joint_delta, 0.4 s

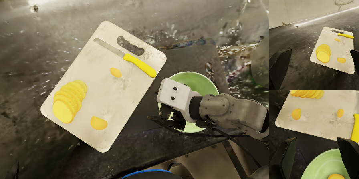R joints -59 -68 17 -32 94 66 6, 246 -42 115, 28 71 -65, 91 -41 -5, 55. L joints 46 65 117 -22 -89 74 -41, 163 271 235, 87 -39 -30, -39 -92 5, 82. Camera 102 24 842, 25 -3 -97, -13 -99 0

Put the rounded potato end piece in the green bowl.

R453617576507561490371506
